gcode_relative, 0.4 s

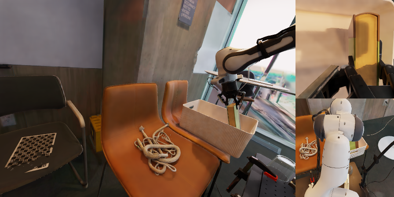R 541 -289 172, -42 -24 -87, -88 -11 46, 37. Camera 387 553 410, 68 -62 -38, -61 -77 17

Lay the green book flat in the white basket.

G91 G1 X12.1 Y2.0 Z-35.7 A-0.6 B7.0 C0.4 S49.6
